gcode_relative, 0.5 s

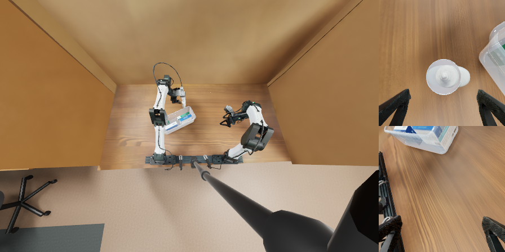R 284 -228 150, 2 72 -69, 76 -46 -46, 92. L 510 112 116, 7 -57 -82, -99 7 -13, 79. Camera -19 43 922, 32 -1 -95, -1 -100 0

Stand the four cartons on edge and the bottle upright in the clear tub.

T1 G91 G1 X0.0 Y0.0 Z0.0 A0.0 B0.0 C0.0 S92.7
T2 G91 G1 X-4.6 Y-20.6 Z-37.7 A0.9 B3.9 C-0.1 S78.7
